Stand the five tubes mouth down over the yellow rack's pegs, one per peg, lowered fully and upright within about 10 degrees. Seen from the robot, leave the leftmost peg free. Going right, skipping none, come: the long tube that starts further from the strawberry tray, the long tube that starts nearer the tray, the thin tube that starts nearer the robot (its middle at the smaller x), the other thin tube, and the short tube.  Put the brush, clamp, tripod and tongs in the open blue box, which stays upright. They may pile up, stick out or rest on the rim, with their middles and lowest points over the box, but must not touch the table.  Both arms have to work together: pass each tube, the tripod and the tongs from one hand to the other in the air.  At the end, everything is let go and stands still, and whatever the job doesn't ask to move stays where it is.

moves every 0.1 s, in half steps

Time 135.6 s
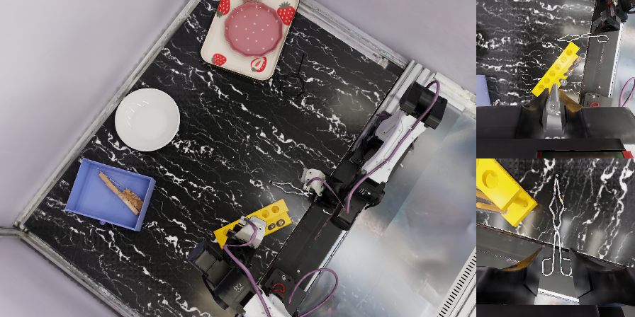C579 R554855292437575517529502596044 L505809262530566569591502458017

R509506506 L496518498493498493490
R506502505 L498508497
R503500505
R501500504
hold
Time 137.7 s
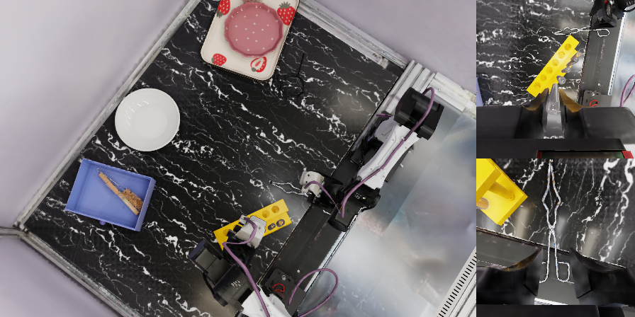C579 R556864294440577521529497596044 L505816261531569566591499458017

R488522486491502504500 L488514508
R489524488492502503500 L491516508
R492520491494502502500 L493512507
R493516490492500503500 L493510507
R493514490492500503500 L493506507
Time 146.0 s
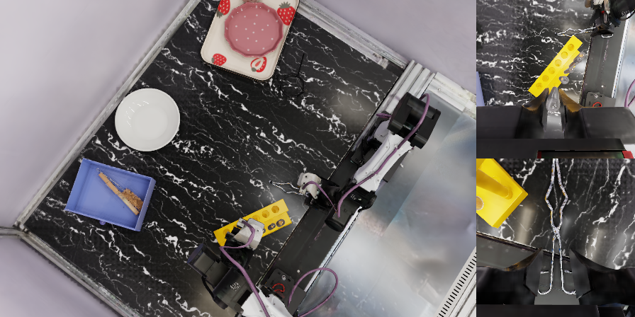C579 R555871292439577518530501596044 L504817261530566569591501459017

L506506508507504496490
L502504506505502497490
L501502504
hold
hold
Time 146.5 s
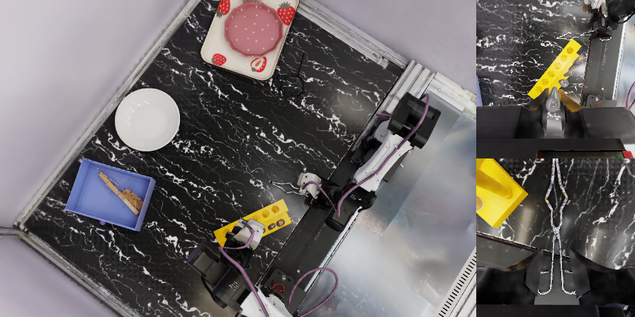C579 R555871292439577518530501596044 L505818262532563570591501458017

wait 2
L499506498
L498510497
L498514497
L498514497
L499514498
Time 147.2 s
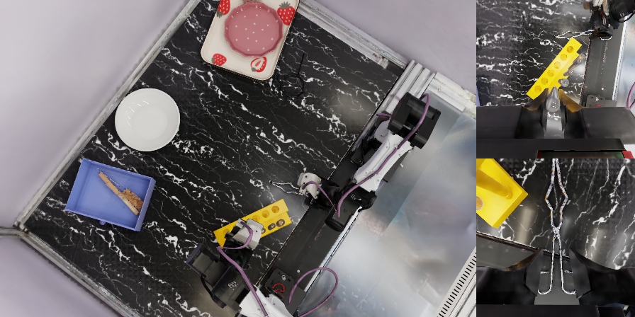C579 R555871292439577518530501596044 L505819261532564570591500459017

L499512498
L500512500
L500512500
L500512500
L502512499
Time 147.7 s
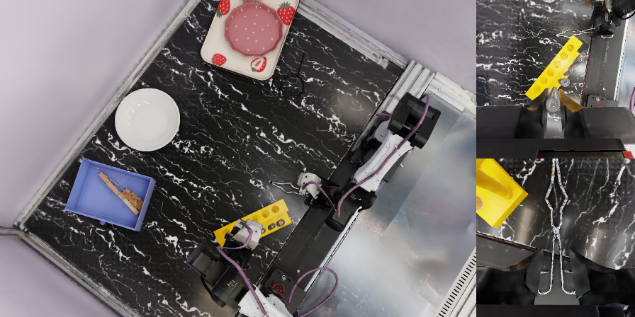C579 R555871292439577518530501596044 L504822261532564570591499459017

L502512499
L502512499
L502508499
hold
hold
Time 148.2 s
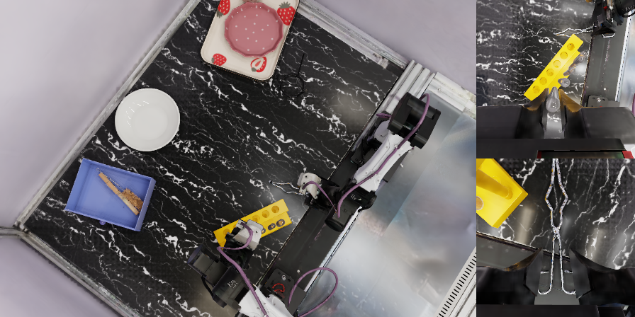C579 R555871292439577518530501596044 L505824261532564570591500459017

hold
hold
hold
hold
hold
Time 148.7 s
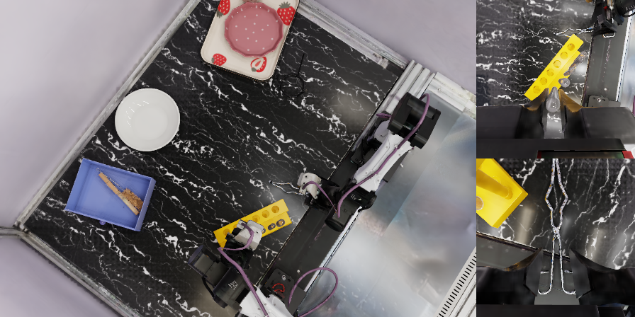C579 R555871292439577518530501596044 L505824261532564570591501459017

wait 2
L499512503500500500505
L497522507
L497536507
L495540506
L496540505
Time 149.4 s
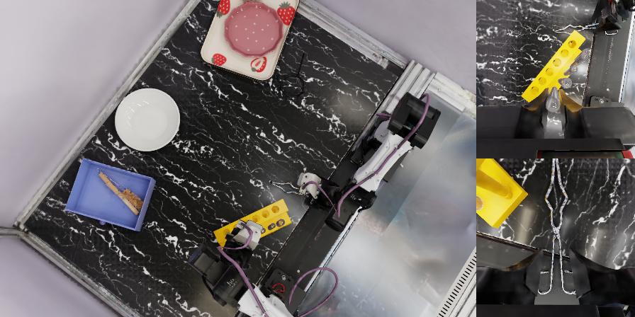C579 R555871292439577518530501596044 L505830261532564570591499459017

L496540505
L496536505
L497534502
L497524502
L497518499
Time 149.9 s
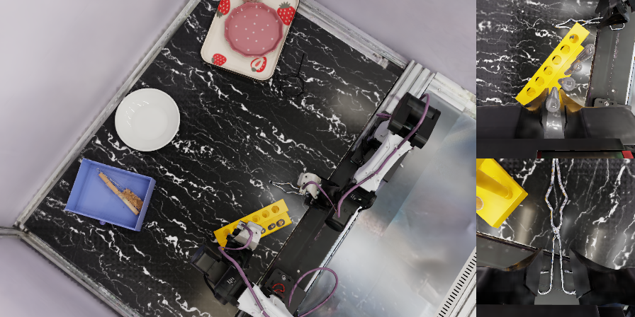C579 R555871292439577518530501596044 L505837261532564570591500459017

R500500500500500500495 L496508501501500502514
R500500500500500500495 L497502502501500502510
R498500501500500500490 L498500501500500500508
R500500500500500500490
R500500500500500500490
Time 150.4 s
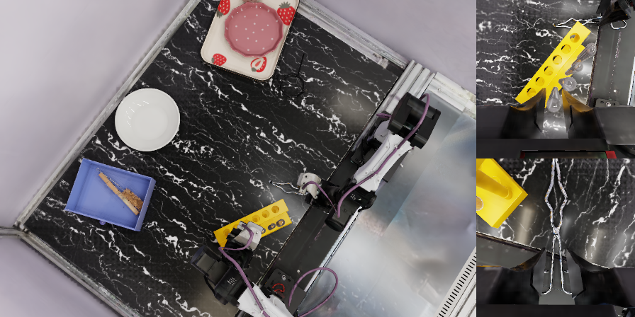C579 R555871292439577518530501595032 L505838261532564570591501458028

R500500500500500500490
R500500500500500500490
R500500500500500500490
R500500500500500500490
R500500500500500500490
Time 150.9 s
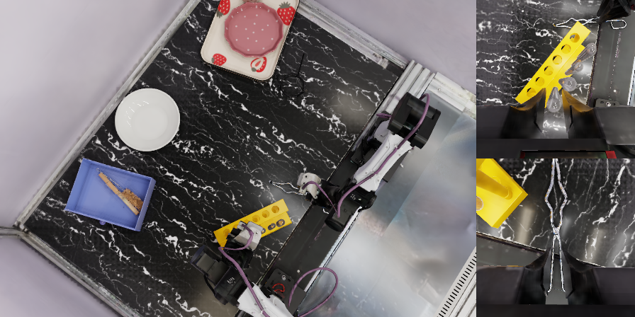C579 R555871292439577518530501595016 L505838261532564570591500458028

R500500500500500500492
R500500500500500500494
R500500500500500500495
R500500500498500501495
R500500500498500501495
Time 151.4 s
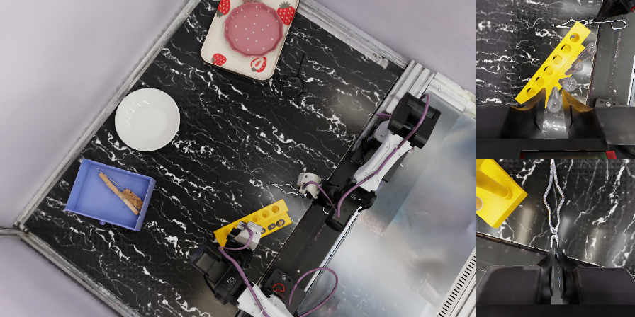C579 R555871293439577518530501595004 L505838261532564570591500458028

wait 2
R500502500500500500505
R500488500 L496490491
R500476500 L491482480
R500454500 L484462458
R499430498 L479440444
R491406497481506501500 L483424446508508519508
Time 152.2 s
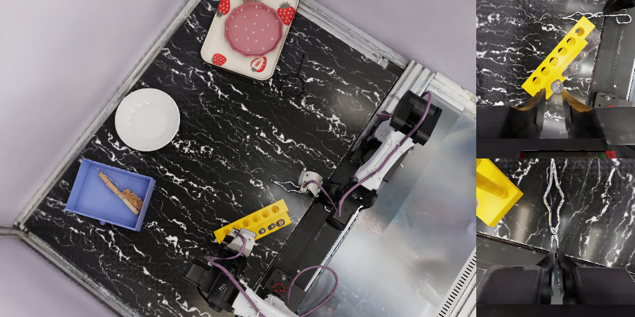C579 R555868294440577520530499595004 L499833256527564572593502463028

R483394497462510501500 L496420455511512534508
R481394511450512498500 L507416471515514543514
R482398517445510494500 L509406484518514548509
R481406515446506491500 L504400499524510549514
R482412512444502489500 L500402510526510545509
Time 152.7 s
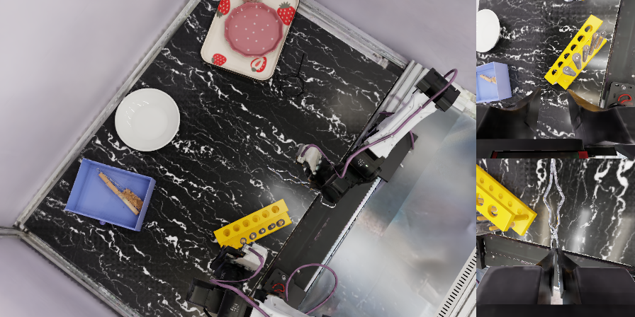C579 R551851300439579507541524588004 L497819251514562577588529461045

R479408505442498489500 L501402523529510543507
R473398499439494493500 L500400532533510541500
R468388492435492496500 L499398544539510539500
R466382489434488499500 L497394555543510538500
R462380487432486500500 L498396569548512535500
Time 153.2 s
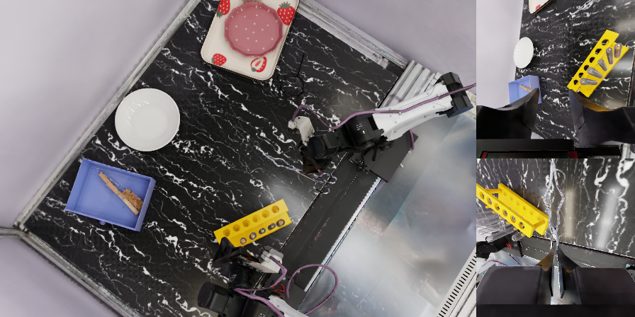C579 R544838308444582487552547571004 L498804256505549587575555464051

R461374485432484503500 L498400579550512531500
R458376480433484502500 L498418586550512524500
R458382478435482503500 L496436590550510517500
R469400473446480503500 L487446574541504514500
R469398473447480504500 L485450571542500512500
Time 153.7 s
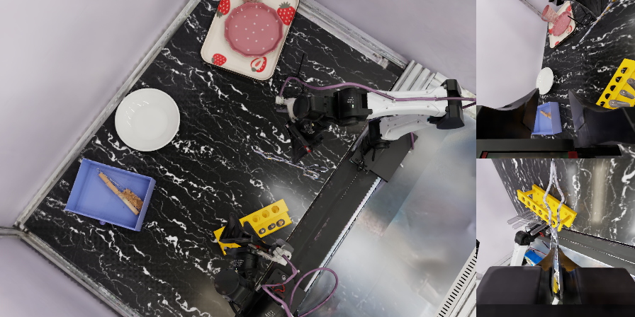C579 R535822313446575462557566549004 L503794271515524596563573472051

R466392475446482505500 L485450571545498513500
R466396475450484508500 L488462564541498511500
R460392476448484506500 L492464566544500509500
R460388474447484504500 L492458566549500508500
R460390474449486503500 L493462561546500507500
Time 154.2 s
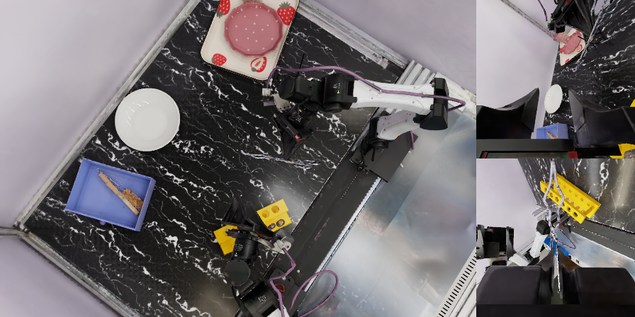C579 R526810313448565444557575534004 L505794283524505597560578481051

R457390472446486503500 L493464558544500504500
R457388469444486499500 L493456553546500503500
R459390468447486500500 L495454547544500501500
R454388464446486498500 L496454541543500500500
R457392462446486498500 L496450534540500499500
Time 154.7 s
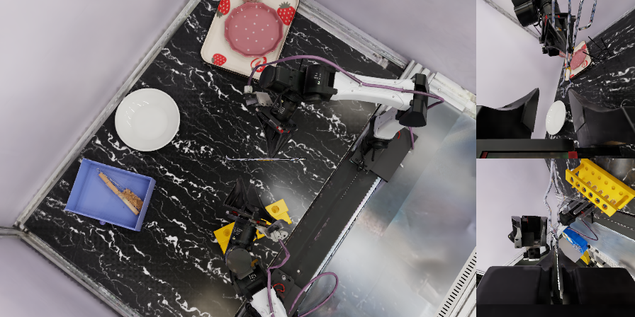C579 R517800311451554432559579519004 L507796292531491595560579488051

R465400463451486499500 L496446522536498500500
R470408463454486500500 L501446526529494500500
R474414462460486501500 L503450529522492500500
R481418462465486505500 L502452525519490499500
R491428465472486509500 L492454527516486499500
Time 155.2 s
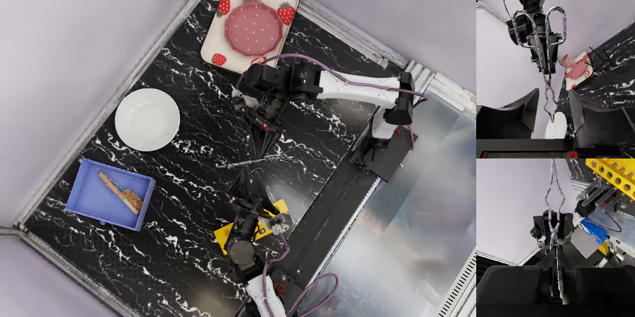C579 R508792308454543422565576504004 L510796299536484592561579490051

R501438473478486510500 L485448527517484500500
R505442479482486512500 L486442526518484502500
R507446481485486513500 L486442522517484503500
R507448481485486513500 L485444517517484503500
R507452481485486513500 L485446517517486503500
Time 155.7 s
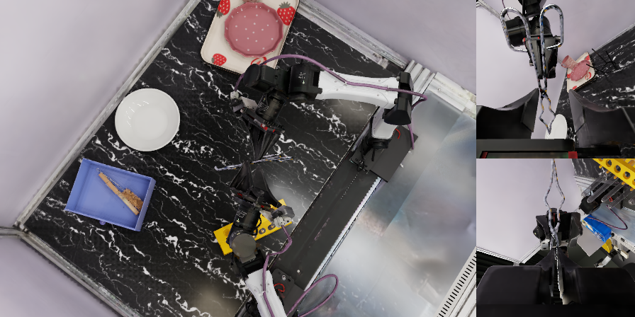C579 R508790307454540420564577501004 L511794303535483592562578492051

R508456483486488512500 L485452520514486503500
R507468486490490510500 L486454522514486503500
R509476489492492506500 L487460516511486502500
R505488494495496503505 L485458510513486501500
R503504501 L483450504517486503500
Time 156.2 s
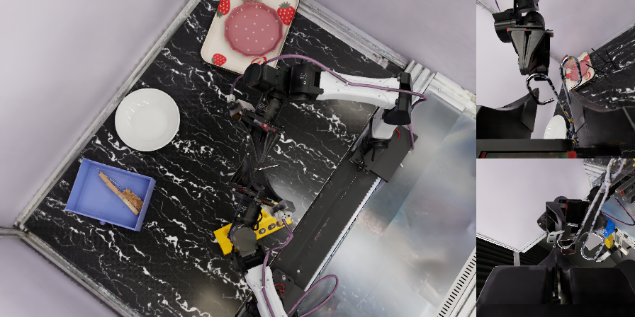C579 R509783305457532415559580500000 L511795306535484592562578490052

R499510503 L484446501518486505500
R500500500500500500500 L500500500500500500500
hold
hold
L496498501
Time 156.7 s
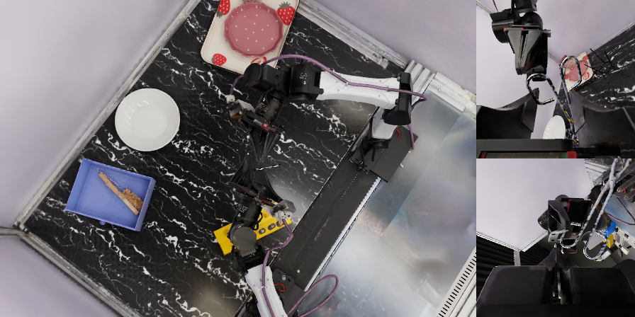C579 R509783304457531415559581499000 L512795306536485592562578489052

L493494500
L493494500
L493494500
L496494501503496501495
L496494501503496501495
L496496501503498501495
L497494499503498501506
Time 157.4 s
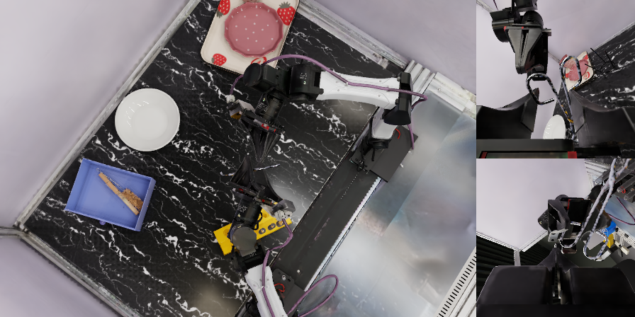C579 R509783304457531415559581499000 L511795306535485592562578489052

L497496499
L500496500
L500496500
hold
hold
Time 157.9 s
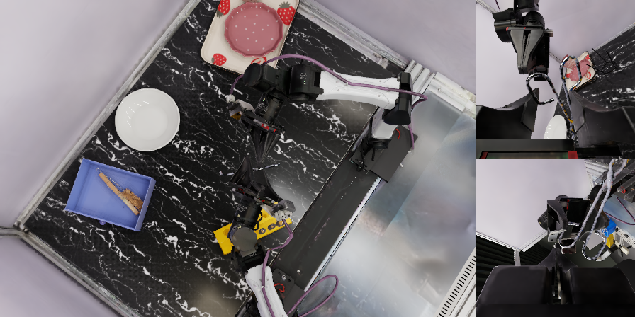C579 R509783304457531415559581499000 L511795306534484592562578491051

hold
hold
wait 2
R505498511500500500490
R509494520
R518486541
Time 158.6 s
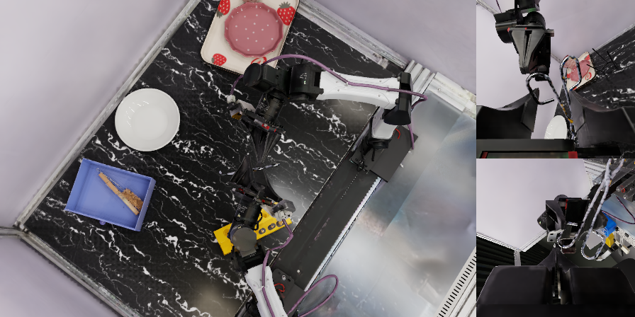C579 R509783305457531415560580499000 L511795306534484592562578491051

R527478557
R518498573509502499517
R508526576516504492517
R499550570520504487516
R487576545525502480520
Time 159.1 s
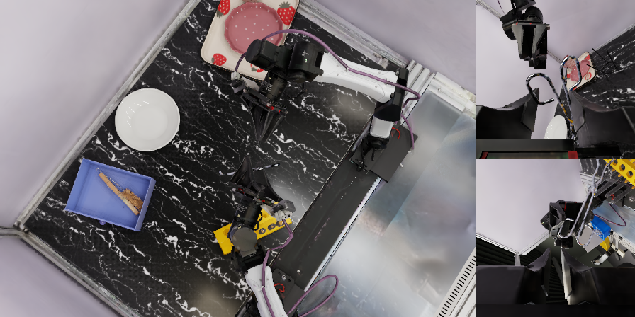C579 R509782318453537420560580502019 L511795306534484592562578491051

R477592523529502478518
R470598506531500479513
R476578500526498485500
R474574486528494484518
R472572476531492481518
